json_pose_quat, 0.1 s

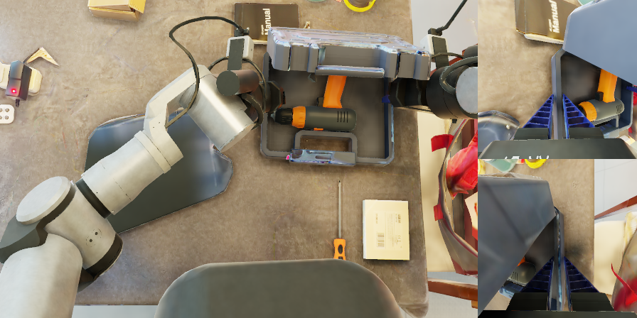R 429 -315 30, 29 30 -91, -9 -94 -34, 22. L 450 -70 28, 35 -35 -87, -9 -94 34, 21. Camera 162 -5 1007, 17 -1 -99, -5 -100 0
{"right": {"position": [0.429, -0.315, 0.030], "rotation": [0.165, -0.975, 0.069, -0.135], "gripper": 0.022}, "left": {"position": [0.450, -0.070, 0.028], "rotation": [0.179, 0.967, -0.011, 0.183], "gripper": 0.021}}

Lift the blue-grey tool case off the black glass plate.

{"right": {"position": [0.429, -0.315, 0.029], "rotation": [0.166, -0.975, 0.069, -0.135], "gripper": 0.040}, "left": {"position": [0.447, -0.068, 0.027], "rotation": [0.176, 0.968, -0.004, 0.178], "gripper": 0.040}}
